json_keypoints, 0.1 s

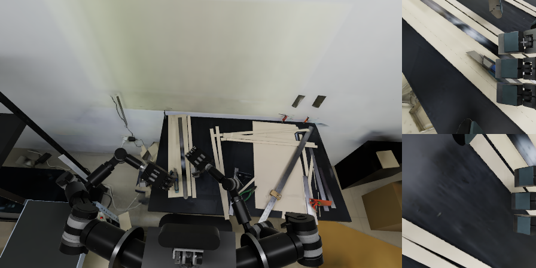R 467 14 58, -2 -22 -98, -99 -13 5, 74, tips -111 -53 139, -128 -135 134, -105 -158 138, -81 -176 131. L 364 227 76, 49 7 -87, 16 -99 2, 42, tips -110 65 132, -108 113 133, -85 132 132, -62 152 125. Camera -87 -24 1340, 54 1 -84, 5 -100 2
{"right": {"points": [468.4, 40.6, 175.0, 513.1, 20.4, 55.8, 420.0, 8.2, 60.1], "thumb": [-111.1, -53.4, 138.6], "index": [-128.4, -135.2, 134.0], "middle": [-105.4, -158.0, 138.4], "ring": [-80.5, -176.5, 131.0]}, "left": {"points": [304.7, 219.0, 180.0, 368.9, 196.2, 76.4, 358.7, 257.8, 75.4], "thumb": [-110.0, 65.0, 131.5], "index": [-108.3, 112.7, 132.5], "middle": [-84.9, 132.4, 132.0], "ring": [-62.1, 151.7, 124.8]}}

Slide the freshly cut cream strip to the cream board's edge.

{"right": {"points": [465.2, 41.4, 174.0, 510.2, 19.9, 55.4, 418.0, 8.4, 58.9], "thumb": [-111.4, -52.9, 138.8], "index": [-128.2, -134.9, 134.0], "ring": [-81.0, -177.1, 130.9]}, "left": {"points": [304.0, 225.3, 182.1, 368.3, 202.4, 78.7, 358.5, 263.5, 77.5], "thumb": [-110.0, 65.4, 131.3], "index": [-108.3, 112.8, 132.7], "middle": [-85.3, 132.9, 132.1], "ring": [-62.5, 152.3, 124.9]}}
